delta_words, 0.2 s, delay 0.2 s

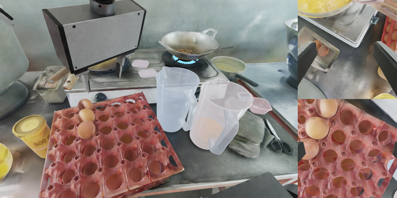R -107 197 290, -23 95 21, 69 0 72, 79. L -388 99 439, 40 87 29, 59 0 -81, 51. Base. Head -18 42. Camera 462, 1 67 75, 100 -1 0

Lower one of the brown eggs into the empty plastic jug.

R left 36 down 6 near 92 tipaway 1 cw 23 tipleft 1 close 1 L right 0 tipaway 0 close 1 B500500500
